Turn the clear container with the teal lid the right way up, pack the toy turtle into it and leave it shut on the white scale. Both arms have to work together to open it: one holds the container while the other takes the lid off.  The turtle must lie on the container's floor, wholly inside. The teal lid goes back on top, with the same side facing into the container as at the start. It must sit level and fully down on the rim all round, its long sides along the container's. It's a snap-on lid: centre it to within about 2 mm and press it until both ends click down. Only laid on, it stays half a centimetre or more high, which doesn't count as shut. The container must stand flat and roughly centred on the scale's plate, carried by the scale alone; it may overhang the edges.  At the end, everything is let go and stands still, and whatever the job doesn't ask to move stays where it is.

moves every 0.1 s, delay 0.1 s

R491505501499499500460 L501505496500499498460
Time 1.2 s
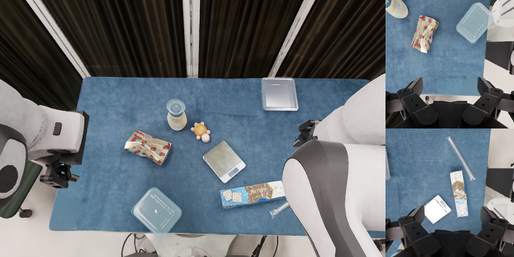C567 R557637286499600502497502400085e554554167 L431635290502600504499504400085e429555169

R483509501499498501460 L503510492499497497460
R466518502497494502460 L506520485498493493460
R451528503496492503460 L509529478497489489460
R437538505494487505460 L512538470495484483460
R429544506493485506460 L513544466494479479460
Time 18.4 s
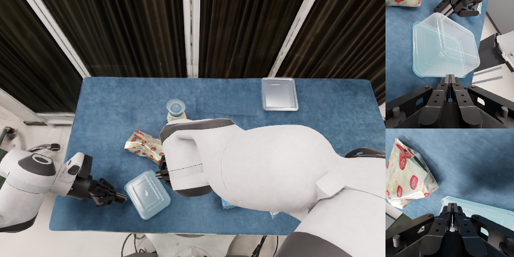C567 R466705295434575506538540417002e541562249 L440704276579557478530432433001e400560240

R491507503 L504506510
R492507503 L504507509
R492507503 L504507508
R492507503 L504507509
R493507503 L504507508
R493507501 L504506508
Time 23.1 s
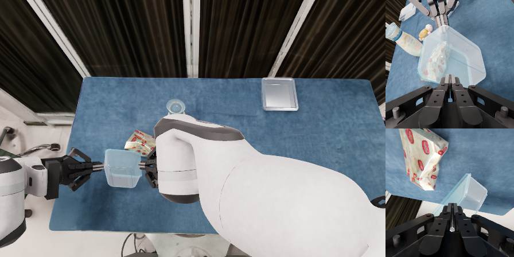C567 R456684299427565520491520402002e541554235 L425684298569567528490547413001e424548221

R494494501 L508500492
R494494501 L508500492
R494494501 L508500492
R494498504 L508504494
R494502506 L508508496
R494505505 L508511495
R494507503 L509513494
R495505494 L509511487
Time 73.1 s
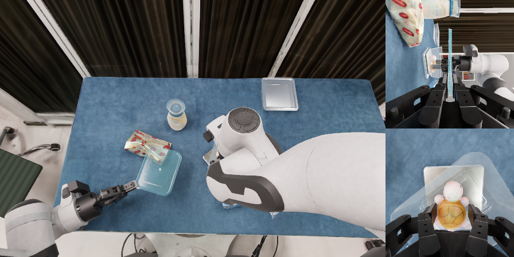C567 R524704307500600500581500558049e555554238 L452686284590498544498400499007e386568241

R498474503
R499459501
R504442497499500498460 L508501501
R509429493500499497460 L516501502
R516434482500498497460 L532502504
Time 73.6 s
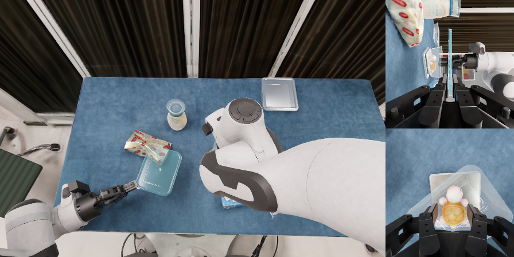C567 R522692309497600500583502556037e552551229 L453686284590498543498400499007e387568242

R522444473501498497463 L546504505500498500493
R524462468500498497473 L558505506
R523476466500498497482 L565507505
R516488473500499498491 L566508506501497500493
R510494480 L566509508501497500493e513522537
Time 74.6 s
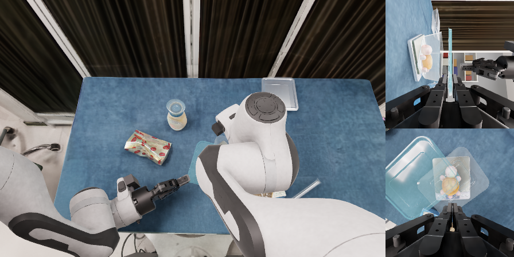C567 R529677301500600501582499557002e543547205 L496688290590500544500400501007e399574259

R501498495 L532510525501496499493
R501498497 L519509518501496499493
L509507514501496499493
L503506510501497499493
L502505509501497500493
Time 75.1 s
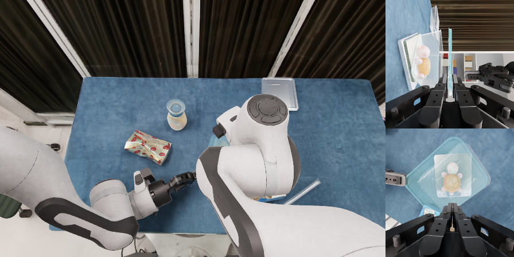C567 R529676300500600501582499557002e542547203 L504689295589499545499400501007e402578265

L501505508501497500493
L501504508502497500493
L501503506501497499493
L501503504
L501502503
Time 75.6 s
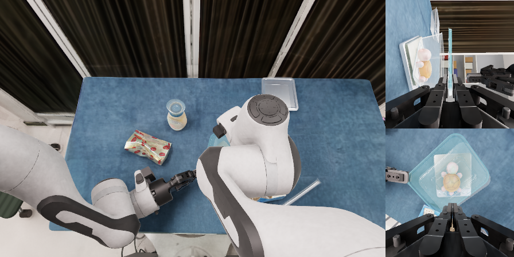C567 R529676300500600501582499557002e542547203 L504690296588499547499400500007e401580266

L500500502
L498499501
L498498500
L499498500
L500498499
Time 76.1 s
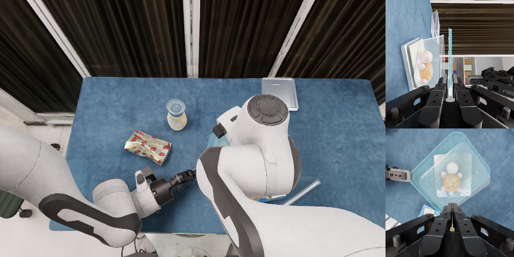C567 R529676300500600501582499557002e542547203 L504691297588499548499400500007e400582266

L500498498
L500498498
L499499498
L499499498
L499499498
L499499498
L499499498
L499499498
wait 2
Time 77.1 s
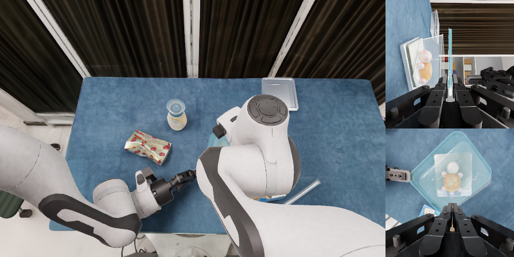C567 R529677300500600500582500557002e542547203 L504690297588498548498400500007e400582266

hold
hold
hold
hold
hold
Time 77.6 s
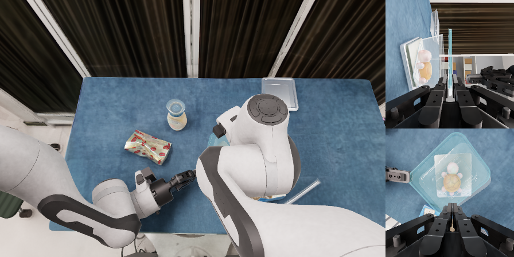C567 R529676300500600501582499557002e543547204 L504690296588499547499400499007e400581266

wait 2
R497502505 L503502501499504501493
R495504510 L506505501499508503493
R491508517 L509506502499508503493
R488513524 L513506504499506502493
R487521524 L513506504499505501493
R488528521 L512507503499504500493
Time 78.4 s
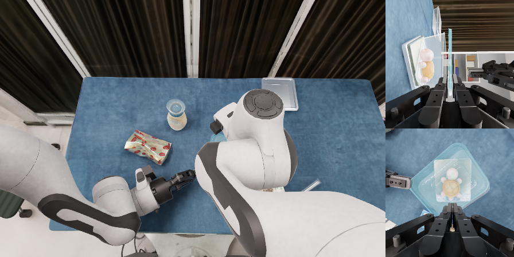C567 R527678305500600501581499559002e545547211 L505691297590501544501400500007e401580266

R490529514 L509508502499503500493
R493527509 L507509503
R495518506 L506509502
R496509504 L505509503
R497503504 L506509502
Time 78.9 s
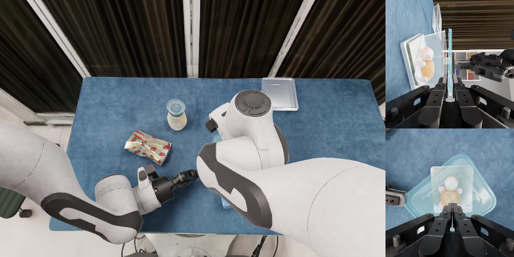C567 R525687307499600499581501558002e549548222 L506691297590501543502400500007e403580266

R498499503 L506509502
R499499503 L506509502
R499499502 L505509502
L505508502
L504505501
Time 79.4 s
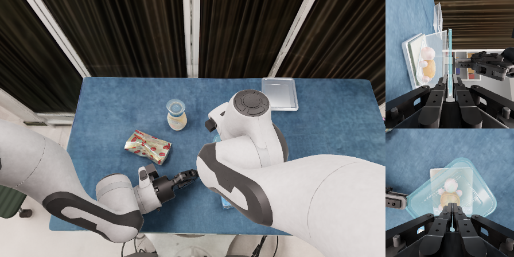C567 R524687308500600500582500558002e549549223 L507693297591502542502400501007e403581267

L502503501
hold
hold
hold
hold
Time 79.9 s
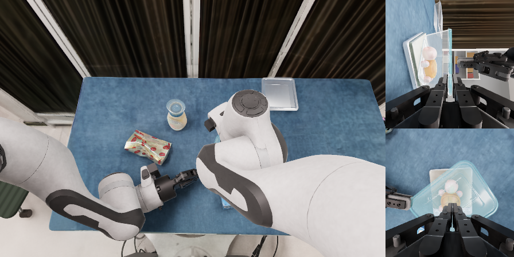C567 R524687309500600501582500557002e549549223 L507693298591501541501400501007e403583269

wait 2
R501504499
R502508500
R502511500
R501513500
R500512499
R500511499499500501499
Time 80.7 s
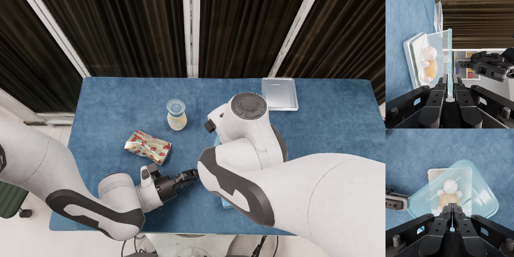C567 R525689308501600501582499558002e550549225 L507694297591501541501400501007e403583269

R501511497498500501499
R501511495
R501514492497501502499
R501519489495501502499
R501524486494501502499
R501529483493501503499 L499500499
R501530482493500503499 L499501499
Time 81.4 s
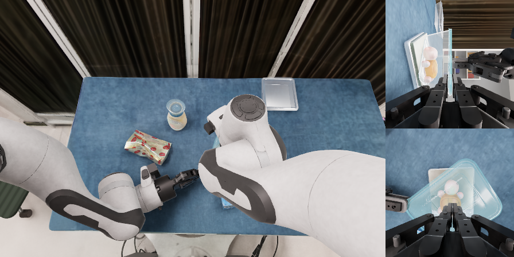C567 R524691308500600501582499558002e551550227 L507694297591501541501400501007e403583269

R501530482493500503499 L499502499
R501530482493500503499
R501529482493500503499 L499502499
R501522487495501502499 L499503500
R502516492496501501499 L499503500
R502508497498501501499 L499503500
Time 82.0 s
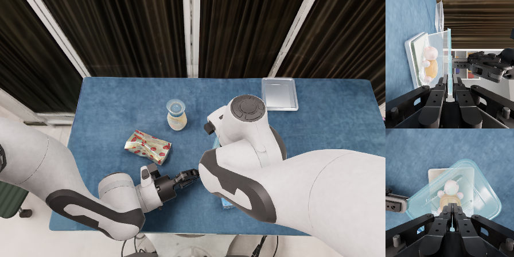C567 R524691308500600501582499558002e551550227 L507694297591502541501400502007e403583269

R502500501499500500499 L499503499
R502500501 L499503499
R502500501 L499503499
R502501501 L499503499
R502501501 L499503499
R502501501 L499503499
R502501501 L499503499
R502501501 L499503499
R502501501 L499503499
R502497501 L499501499
R502494501 L499500499
R501493501 L499500500
R500492500 L498500500
R498492499 L497500502
R495493498 L495500503
R493493497 L493500504
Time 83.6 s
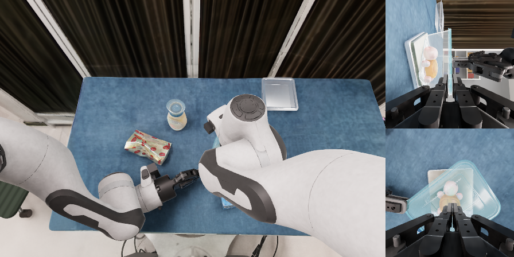C567 R524691309500600501582499558002e551550227 L507694297591502541501400502007e402583268

R491493496 L491500506
R491494496 L490500507
R492494496 L490500508
R494494497 L492500507
R496494497 L494500507
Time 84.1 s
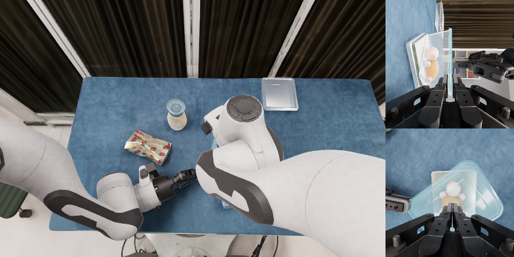C567 R522691308500600501581499559002e551550227 L506694298591502541501400502007e402583268

R497494497 L495500506
R498494498 L495500506
R498494498 L495500506
R498494498 L495500506
R499495499 L496500506
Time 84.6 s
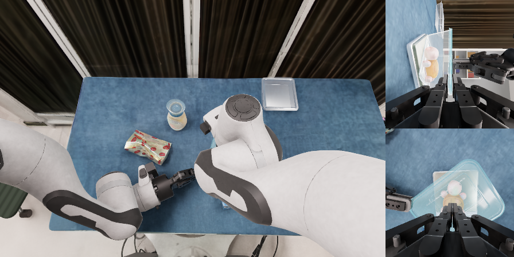C567 R521690308500600500582500558002e550549226 L505694298591502541501400501007e402582268

R501497499 L497500505
R502499500 L498499504
R502501500 L499499502
R502502500
R501502500
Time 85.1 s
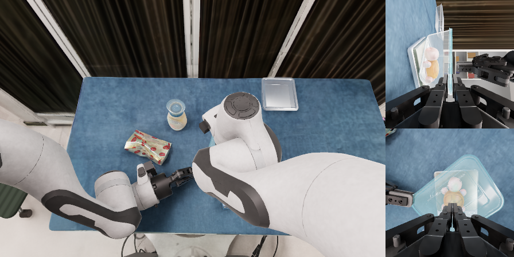C567 R521689308501600500582499557002e549549225 L504694299591502541502400501007e402582268

hold
hold
R499502499
hold
hold
hold
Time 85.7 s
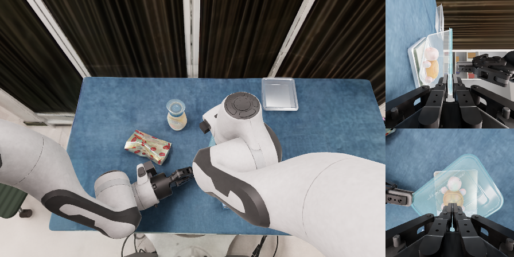C567 R521689308501600500582499558002e550549225 L504694299591502541502400501007e402582268

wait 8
R499502501
R498505501
R498507501
R499508500
R499509499500500500499
R500510497
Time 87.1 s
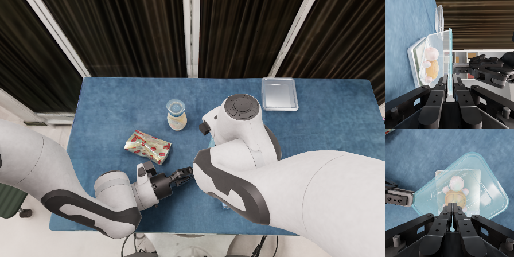C567 R521691307499600499582501558002e550550227 L504694299591502542501400501007e402582268

R500513494499501500499
R501518490497501501499
R500523487496501501499 L501500500
R500527484495501501499
R500528483495501501499 L501501500
R500529483495501501499 L501502500
R500528483495501501499 L501502499
